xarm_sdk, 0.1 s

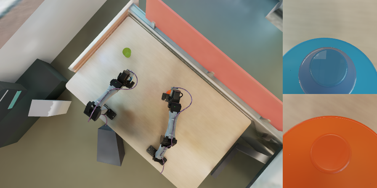R 475 -35 113, 30 18 -94, 50 -87 0, 93. L 343 337 101, 40 3 -92, 8 -100 1, 93. Camera 280 123 1300, 4 3 -100, 66 -75 0
right.set_servo_cartesian([475.1, -35.3, 113.2, -179.7, -20.4, 29.8])
right.set_gripper_position(850)
left.set_servo_cartesian([342.7, 337.3, 100.7, 179.6, -23.5, 5.0])
left.set_gripper_position(850)

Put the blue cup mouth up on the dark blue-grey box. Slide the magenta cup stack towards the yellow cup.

right.set_servo_cartesian([483.3, -30.7, 93.4, -179.9, -21.5, 29.9])
left.set_servo_cartesian([350.6, 339.1, 100.6, 179.5, -25.0, 5.0])
